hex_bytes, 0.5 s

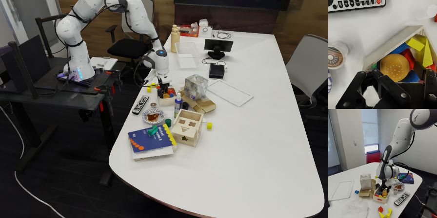R 3 904 1277, 4 99 10, 43 -11 89, 71. Camera 955, 0 63 78, 100 0 0

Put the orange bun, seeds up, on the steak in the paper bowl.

800800801800800800309
